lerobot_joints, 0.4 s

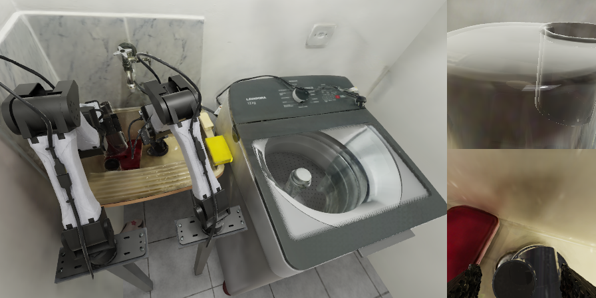R joints 17 135 65 19 -1 1, 480 1 101, 60 18 -78, 28 -96 -1, 61. L joints 4 125 46 54 1 -6, 499 175 196, 91 3 -42, 9 -99 12, 94. Camera -185 -32 820, 57 -29 -77, -29 -95 14
{"right_j1.pos": 17.1, "right_j2.pos": 134.7, "right_j3.pos": 65.4, "right_j4.pos": 18.6, "right_j5.pos": -0.6, "right_j6.pos": 0.8, "right_grip.pos": 65, "left_j1.pos": 4.2, "left_j2.pos": 124.7, "left_j3.pos": 46.5, "left_j4.pos": 53.7, "left_j5.pos": 1.5, "left_j6.pos": -5.8, "left_grip.pos": 100}

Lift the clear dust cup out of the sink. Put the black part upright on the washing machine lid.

{"right_j1.pos": 17.1, "right_j2.pos": 134.7, "right_j3.pos": 65.4, "right_j4.pos": 18.6, "right_j5.pos": -0.6, "right_j6.pos": 0.8, "right_grip.pos": 59, "left_j1.pos": 4.2, "left_j2.pos": 124.7, "left_j3.pos": 46.5, "left_j4.pos": 53.4, "left_j5.pos": 1.4, "left_j6.pos": -5.8, "left_grip.pos": 98}
